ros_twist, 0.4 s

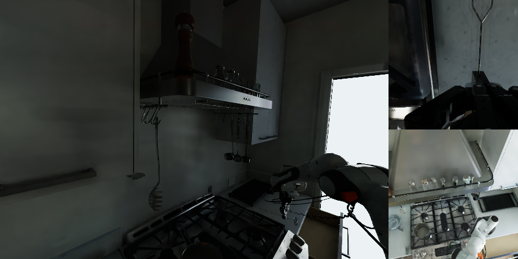R 572 -297 52, 0 0 -100, 27 -96 0, 3. Camera -15 687 691, 89 -46 -8, -45 -89 3

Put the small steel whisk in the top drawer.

twist: {linear: {x: 0.002, y: -0.001, z: 0.061}, angular: {x: 0.00, y: 0.00, z: 0.00}}
gripper: {position: 0.000}
